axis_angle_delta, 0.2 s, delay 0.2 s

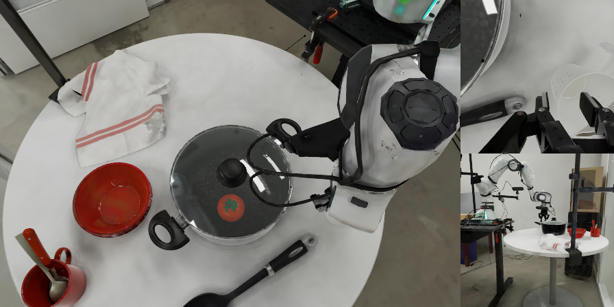R 537 221 92, -10 2 -99, -92 39 10, 43. Camera 819 209 663, -31 -33 -89, -73 69 0

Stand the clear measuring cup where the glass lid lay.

position: 0.4 0.5 -1.6; rotation: 0.84 -0.49 -0.25 1.1; gripper: 4.2
